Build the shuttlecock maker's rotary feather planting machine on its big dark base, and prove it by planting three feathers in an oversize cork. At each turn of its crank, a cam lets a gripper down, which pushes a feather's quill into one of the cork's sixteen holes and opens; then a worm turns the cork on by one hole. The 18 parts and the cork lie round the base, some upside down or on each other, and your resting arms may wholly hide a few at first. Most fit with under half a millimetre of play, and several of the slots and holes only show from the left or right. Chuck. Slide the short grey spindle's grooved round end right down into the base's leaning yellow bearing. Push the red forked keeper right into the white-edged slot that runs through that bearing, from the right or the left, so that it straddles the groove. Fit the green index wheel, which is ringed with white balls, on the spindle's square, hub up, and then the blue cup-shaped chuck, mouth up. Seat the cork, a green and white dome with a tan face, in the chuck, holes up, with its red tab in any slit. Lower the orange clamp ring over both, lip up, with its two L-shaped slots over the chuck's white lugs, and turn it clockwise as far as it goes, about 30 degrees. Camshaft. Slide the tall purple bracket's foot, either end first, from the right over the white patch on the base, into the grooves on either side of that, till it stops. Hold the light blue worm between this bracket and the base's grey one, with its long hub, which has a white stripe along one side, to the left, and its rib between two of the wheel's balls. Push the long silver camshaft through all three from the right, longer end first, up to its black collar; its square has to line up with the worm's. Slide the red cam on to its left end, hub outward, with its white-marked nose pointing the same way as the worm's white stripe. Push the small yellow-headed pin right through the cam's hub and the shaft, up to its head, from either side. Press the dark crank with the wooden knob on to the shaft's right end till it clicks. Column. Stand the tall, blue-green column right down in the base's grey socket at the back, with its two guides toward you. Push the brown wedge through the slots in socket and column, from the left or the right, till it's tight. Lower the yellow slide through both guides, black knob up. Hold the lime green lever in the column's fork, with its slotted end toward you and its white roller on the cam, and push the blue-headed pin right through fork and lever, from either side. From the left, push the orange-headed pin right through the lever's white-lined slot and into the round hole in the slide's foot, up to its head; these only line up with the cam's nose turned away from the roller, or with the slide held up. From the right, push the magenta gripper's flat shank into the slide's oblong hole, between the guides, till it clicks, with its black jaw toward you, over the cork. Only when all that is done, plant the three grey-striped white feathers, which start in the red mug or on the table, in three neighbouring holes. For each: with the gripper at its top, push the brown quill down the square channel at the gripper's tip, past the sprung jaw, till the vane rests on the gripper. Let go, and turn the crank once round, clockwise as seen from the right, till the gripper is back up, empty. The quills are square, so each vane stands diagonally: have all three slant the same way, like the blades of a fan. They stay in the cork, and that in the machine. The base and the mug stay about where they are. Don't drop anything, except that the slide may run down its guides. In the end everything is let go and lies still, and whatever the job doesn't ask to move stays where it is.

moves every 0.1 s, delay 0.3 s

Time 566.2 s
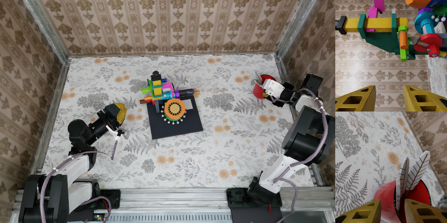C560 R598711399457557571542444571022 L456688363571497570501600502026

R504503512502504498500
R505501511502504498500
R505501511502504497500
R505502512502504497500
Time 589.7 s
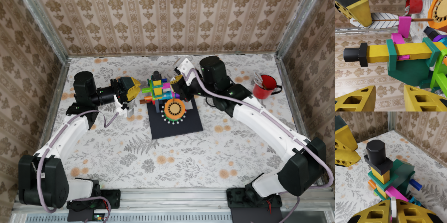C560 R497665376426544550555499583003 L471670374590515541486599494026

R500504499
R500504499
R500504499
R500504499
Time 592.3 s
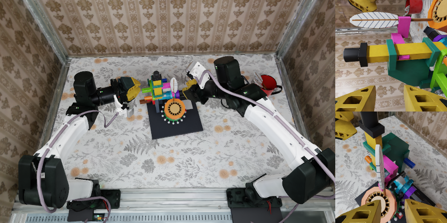C560 R510669373428553545551495586025 L471670374590515541486599494026

R510495526537477497500
R510500527537478497500
R510500527538478497500
R504490520533482500500
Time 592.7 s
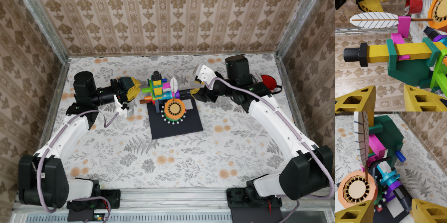C560 R518675378426552543536477590038 L471670374590515541486599494026

R505491519534483500500
R506493520535482500500
R506493519531485500500
R509500520531485499500
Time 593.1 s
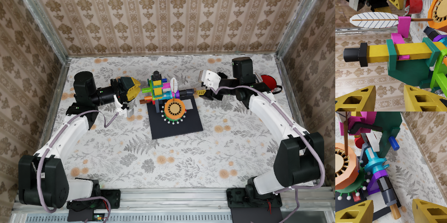C560 R523684385424550541522460589038 L471670374590515541486599494026

R509502519533485499500
R508499516531486500500
R510504516531486499500
R510504516533485499500
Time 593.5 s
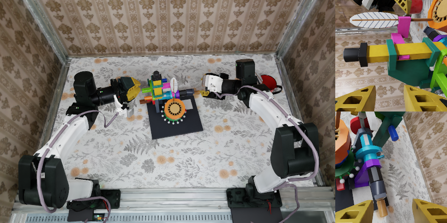C560 R527691390421546541511445583038 L471670374590515541486599494026

R509503515532486499500
R510509512530487499500
R509510510529488499500
R509512509529489499500
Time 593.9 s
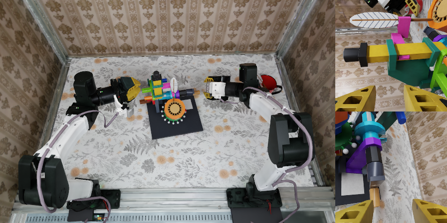C560 R531701394419543541502433574038 L471670374590515541486599494026

R506513508526490499500
R502509507524491500500
R499502507522492500500
R499498506520493501500
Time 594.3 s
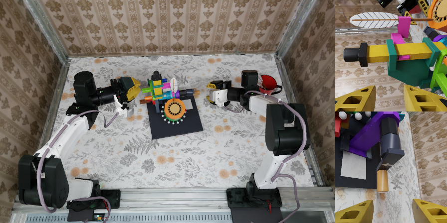C560 R536713396418541541495425566038 L471670374590515541486599494026

R499494506518493501500
R499491505516494502500
R496488505514495502500
R494485505513495503500
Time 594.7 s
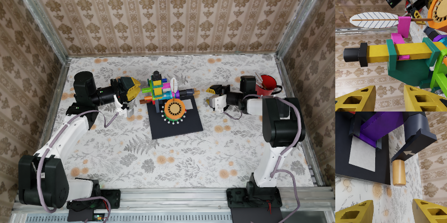C560 R536721397418540541491420559038 L471670374590515541486599494026

R491485505512495503500
R491486505510496503500
R489486506509496503500
R488484506509496503500
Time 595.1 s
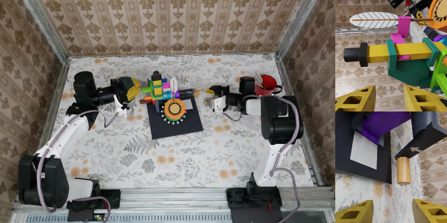C560 R536723398418539541490418557038 L471670374590515541486599494026

R491483507510497503500
R494481508510497503500
R496480509511498503500
R496480508511498503500
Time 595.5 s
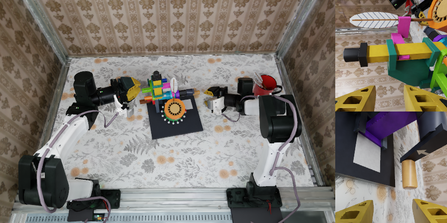C560 R534725398417539539490419558038 L471670374590515541486599494026

R496480508511498503500
R496482507510498503500
R496484505508497502500
R497487502506497502500
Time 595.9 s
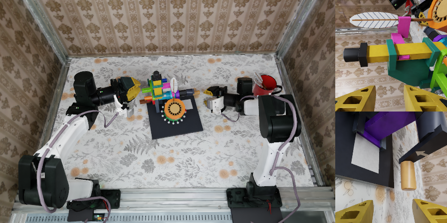C560 R534724398417538540490418557038 L471670374590515541486599494026

R498491501504498501500
R499493501503499501500
R499495501
R500496501
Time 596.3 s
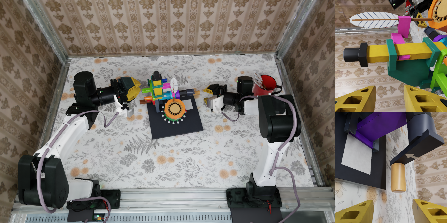C560 R533722399416534541491415552038 L471670374590515541486599494026

R500497501
R500498501
hold
hold
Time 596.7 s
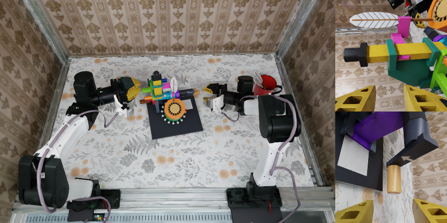C560 R533721400415533541491414550038 L471670374590515541486599494026

hold
R493501505
R487503509
R483505511501501500500
R486511512
R494517510498504499500
R498518510498505498500
R498515510499505498500
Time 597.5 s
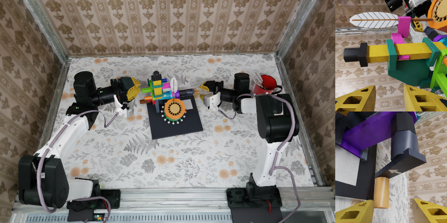C560 R528718401413530539491412547038 L471670374590515541486599494026

R496515509499504498500
R495516509499503498500
R496516509499503498500
R498515508499504498500
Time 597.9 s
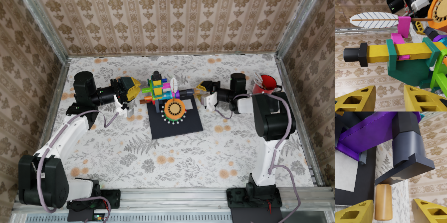C560 R525719402413530539492413548038 L471670374590515541486599494026

R501514506498504498500
R504514504498503498500
R504514504498503498495
R504513504498503498495
